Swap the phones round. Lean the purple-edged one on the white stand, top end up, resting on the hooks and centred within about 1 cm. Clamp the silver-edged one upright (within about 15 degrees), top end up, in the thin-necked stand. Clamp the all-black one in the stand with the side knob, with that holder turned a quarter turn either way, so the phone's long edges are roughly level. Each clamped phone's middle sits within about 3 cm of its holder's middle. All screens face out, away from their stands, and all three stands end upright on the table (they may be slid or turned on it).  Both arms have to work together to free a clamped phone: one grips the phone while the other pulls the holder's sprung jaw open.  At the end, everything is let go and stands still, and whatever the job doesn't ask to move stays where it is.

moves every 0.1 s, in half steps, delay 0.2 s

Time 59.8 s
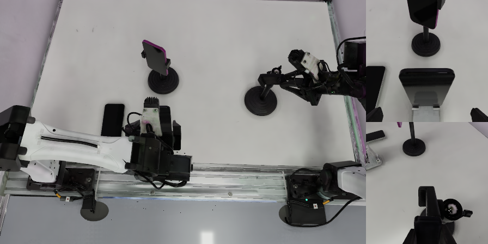C568 R568669348430560538547499588025 L485678324500560580600500500094

L509506503500500497500
L517510508500502494500
L516518521
L510528530
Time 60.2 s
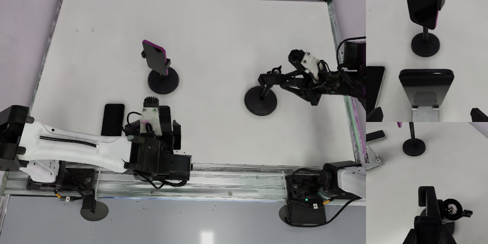C568 R568669348430560538547499588025 L486678324501560580600499500094

L506532534501502501500
L506528531
L509520522
L506516520501502499500
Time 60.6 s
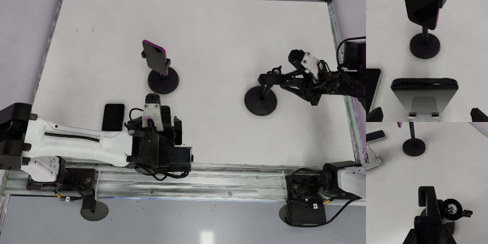C568 R568669348430560538547499588025 L486682329500560580600499500094

L504512515
L502510516
L500510514500500500500
L502506510
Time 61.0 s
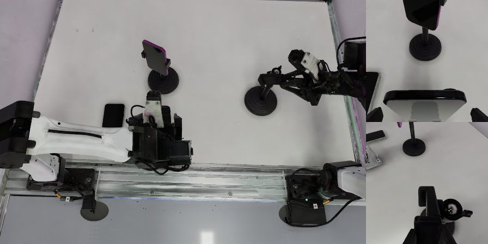C568 R568669348430560538547499588025 L486685332500559580600500500094

L500506508
L497510509501500501500
L496510507
L499506504
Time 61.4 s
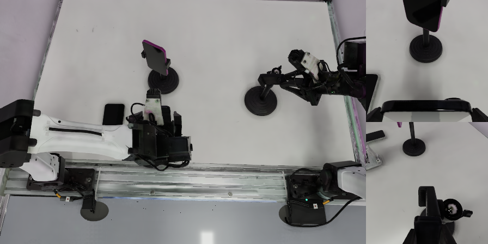C568 R568669348430560538547499588025 L485686334500559581600500500094

L501504501
hold
hold
hold
